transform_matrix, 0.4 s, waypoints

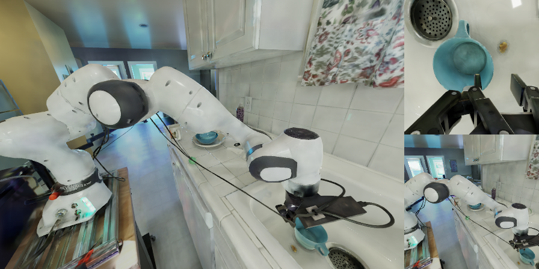R 622 -509 117, 18 -9 -98, -87 45 -20, 40. Camera 214 -600 585, 46 80 -38, 85 -52 -7
matrix: -0.456 -0.871 0.182 0.622 -0.890 0.447 -0.092 -0.509 -0.001 -0.204 -0.979 0.117; gripper: 0.040

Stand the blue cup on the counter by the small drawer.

matrix: -0.463 -0.865 0.193 0.630 -0.887 0.453 -0.096 -0.515 -0.005 -0.216 -0.976 0.063
